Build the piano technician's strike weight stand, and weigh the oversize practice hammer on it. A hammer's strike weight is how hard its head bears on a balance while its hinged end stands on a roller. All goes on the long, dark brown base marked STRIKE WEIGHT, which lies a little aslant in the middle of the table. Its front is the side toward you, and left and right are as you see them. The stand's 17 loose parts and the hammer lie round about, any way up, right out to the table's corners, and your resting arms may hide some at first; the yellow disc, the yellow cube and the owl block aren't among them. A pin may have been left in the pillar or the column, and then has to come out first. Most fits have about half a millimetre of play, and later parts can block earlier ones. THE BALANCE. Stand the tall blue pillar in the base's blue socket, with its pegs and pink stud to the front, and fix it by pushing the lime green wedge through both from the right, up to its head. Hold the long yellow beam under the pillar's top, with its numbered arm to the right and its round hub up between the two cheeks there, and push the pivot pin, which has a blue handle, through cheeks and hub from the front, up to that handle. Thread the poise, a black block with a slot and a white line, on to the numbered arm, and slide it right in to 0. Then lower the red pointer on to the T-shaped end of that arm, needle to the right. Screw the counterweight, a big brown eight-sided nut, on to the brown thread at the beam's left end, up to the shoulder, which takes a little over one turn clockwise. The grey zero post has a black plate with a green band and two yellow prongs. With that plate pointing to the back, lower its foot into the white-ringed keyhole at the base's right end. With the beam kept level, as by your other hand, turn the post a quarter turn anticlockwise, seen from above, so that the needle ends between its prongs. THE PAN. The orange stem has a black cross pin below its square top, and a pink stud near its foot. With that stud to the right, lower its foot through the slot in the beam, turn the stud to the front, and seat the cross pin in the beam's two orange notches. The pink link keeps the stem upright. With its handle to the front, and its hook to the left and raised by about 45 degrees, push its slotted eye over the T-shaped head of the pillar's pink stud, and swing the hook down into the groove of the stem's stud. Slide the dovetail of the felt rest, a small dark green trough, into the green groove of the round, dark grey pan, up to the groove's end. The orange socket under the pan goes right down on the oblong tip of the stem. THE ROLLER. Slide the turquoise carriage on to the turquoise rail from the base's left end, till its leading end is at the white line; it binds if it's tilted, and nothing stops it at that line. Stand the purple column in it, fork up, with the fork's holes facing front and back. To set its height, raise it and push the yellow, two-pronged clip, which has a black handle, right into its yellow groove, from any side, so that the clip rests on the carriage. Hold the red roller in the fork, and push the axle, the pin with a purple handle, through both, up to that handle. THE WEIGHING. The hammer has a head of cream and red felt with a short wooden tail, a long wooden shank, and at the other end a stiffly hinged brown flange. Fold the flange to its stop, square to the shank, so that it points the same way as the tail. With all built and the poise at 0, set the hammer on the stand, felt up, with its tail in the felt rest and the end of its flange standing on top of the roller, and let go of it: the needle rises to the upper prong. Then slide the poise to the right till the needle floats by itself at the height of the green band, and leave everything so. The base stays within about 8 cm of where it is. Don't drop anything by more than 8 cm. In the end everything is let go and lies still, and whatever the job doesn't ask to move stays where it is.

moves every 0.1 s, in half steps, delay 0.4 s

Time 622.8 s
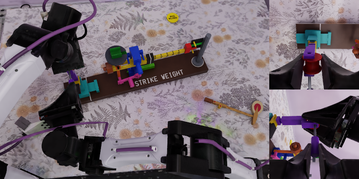C565 R454653325468505595498400504014 L450664343484585549596501529029

R498504502496494500490
R498504502496494500490
R498504502496494500490
R498504502496494500490
R498504502496494500490
R498504502496496500490
R498504502496496500490
R498504502496494500490
R498504502496494500490
R498504504496496500490
R499504492
R499504484
R499504484
R502502476
R504502472
R505502470
R507502466
R509502463
R509502465
R509502467
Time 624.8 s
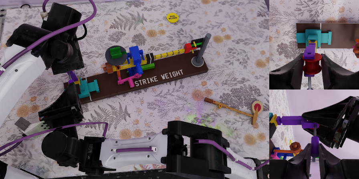C565 R453653325468505595498400504014 L450664343484586549596501529029

R508502473
R508502475
R508502475
R508502475
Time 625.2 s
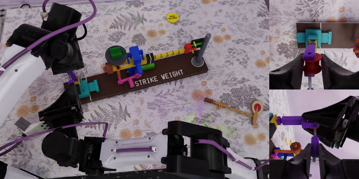C565 R454653325468505595499400504014 L450664343484586549596502529029

R508502475
R508502475
R506500476
R504498480 L501496506
R503498484 L501494506
R505498486 L501494508
R503496488 L501494508
R503496492 L501494508
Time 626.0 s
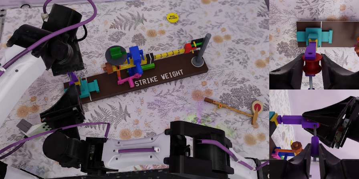C565 R454654324466506594497400506014 L450664342484586548596502529029

R503496494 L501494508
R502494500 L501494508
R502492504 L501494508
R501490506 L501494508
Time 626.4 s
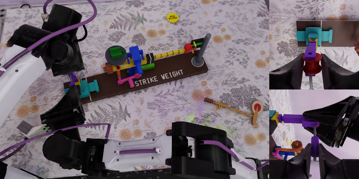C565 R454654323466507594496400506014 L450664342484587547596502529029

R501490506 L501494508
R501490506 L501494508
R500490504 L501494508
R500490502 L501494508
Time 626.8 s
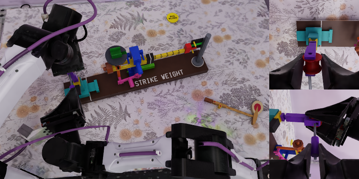C565 R454655322466508594495400506014 L450664342484587547596502529029

R498492500 L503494508
R498494500 L503494506
R498494500 L503494506
R498496500 L501494506
R498496500 L501496506
R498496500 L501496506
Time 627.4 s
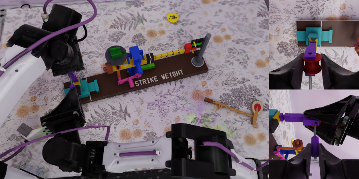C565 R455654322466507594497400506014 L450664342484587547596502529029

R498498500502500502490 L501496506
R498502500506498503490 L502496504
R498504498508498505490 L501496506
R500512498508498503490 L501496506
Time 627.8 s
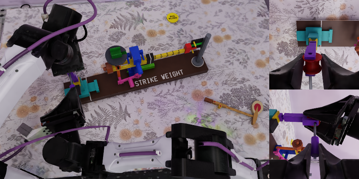C565 R455654322466507594497400506014 L450664342484587547596502529029

R500524498506498499490 L501496506
R502536500503498492490 L501498506
R500544500501498488490 L501498506
R500546500499498486490 L501498506
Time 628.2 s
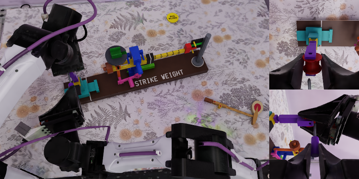C565 R454651322466503594501400503014 L450664342484587547596502529029

R500546500499498488490 L502498504
R500542500499498488490 L502498504
R498530500499498492490
R498510500
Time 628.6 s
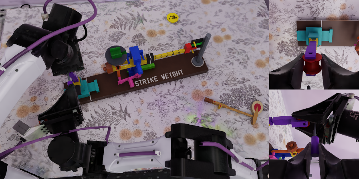C565 R455649322466500594504400501014 L450664342484587547596502529029

R496496500
R496494500
R498494500
R498494500
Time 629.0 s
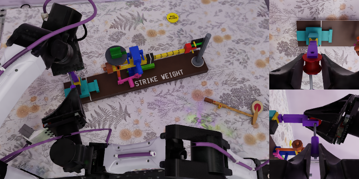C565 R455655322466502594498400502014 L450664342484587547596502529029

R498494498
R498494500
R498494500
R500494500
R500492500
R500492500
R500492500
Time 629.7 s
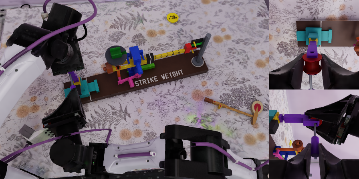C565 R455655322466502594498400502015 L450664342484587547596502529029

R504490502500502504490
R505490506499506506490
R505490506499504506490
R504490504
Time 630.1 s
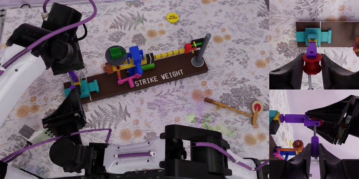C565 R455656322466503594498400502015 L451664342484586548596501529029

R504490504
R504490504
R504490504
R504490504
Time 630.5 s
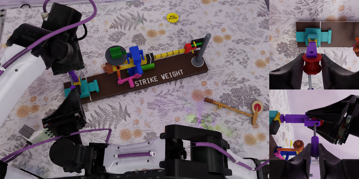C565 R455656322466503594499400502015 L450664342484586548596501529029

R504490504
R504490504
R504490504
R504492504
R504492504
R504494502
R504494500
R502496500
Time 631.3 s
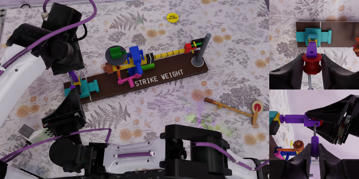C565 R455655322466502594499400502015 L450664342484586548596501529029

R502496500
R500496500
R500496500
hold
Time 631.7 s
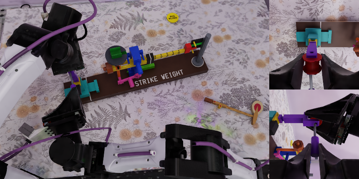C565 R455655322467502594500400502015 L450664342484586548596502529029

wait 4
R500500502
R498500504
R497500506
R497502506
R497504506
R497506508
R497506506
R497506506
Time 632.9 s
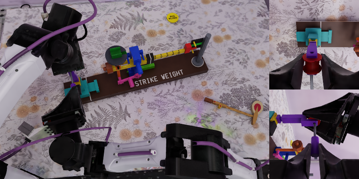C565 R455654323467502594501400502015 L450664342484586548596502529029

R496506504
R496506504
R496506504
R496506504
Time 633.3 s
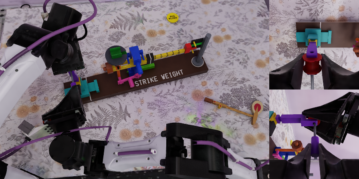C565 R455654323467502595501400502015 L450664343484586548596501529029

R496506504
R496506502
R496506502
R498506502
R498504502
R498504502
R498504502
R498504502
R498504500
R498504498
R498504498
R498504502
R498506504
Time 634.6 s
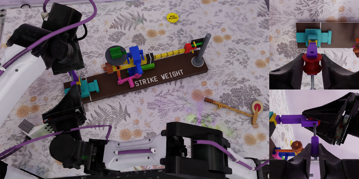C565 R455654324467502594501400502015 L450664343484586548596501529029

R497506506
R497508506
R495508506
R495508508
R495508508
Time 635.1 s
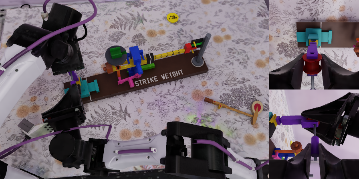C565 R455654325467502594502400502015 L450664342484586548596502529029

R497510510
R497510512
R497510514
R497510514
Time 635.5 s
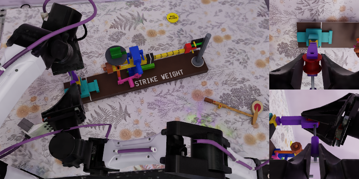C565 R455654325467502594501400502015 L450664342483586548596502529029

R497510514
R497510514
R497510514
R497510512
R497510512
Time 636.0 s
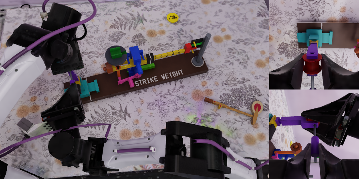C565 R454654325467502594502400502014 L450664343483586548595502530029

R499510512
R499510512
R499510512
R499510512
R499510510
R499510510
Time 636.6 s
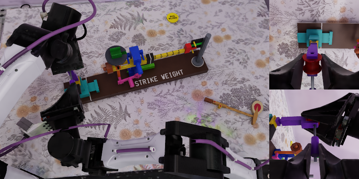C565 R454654325468501595502400502014 L450664343483586549595502530029

R499510510
R499510510
R497508506498498496490
R496504504499496494490
R496504504499496494490
R496506504498496496490
R496506504
R496506504
R496506504
R496506504
R496506504
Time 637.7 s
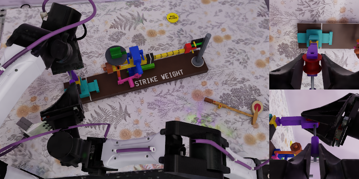C565 R454653325468502595501400502014 L450664343483586549595502530029

R496506504
R496506504
R496506504
R496506504
R496506504
R496506504
R496506502499496484490
R496506502500494474490
R496508502503494468490
R498508502503494466490
R500506502500494478490
R500504502497494492490
R500504502493494509490
R500502502488494523490
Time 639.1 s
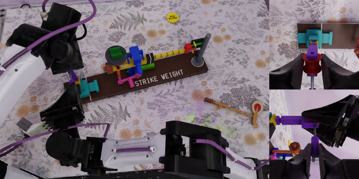C565 R454654325468503595496400502015 L450664343483586549595502530029

R498502502488494525490
R496500502490494523490
R496504502496494500490
R496506500502494478490
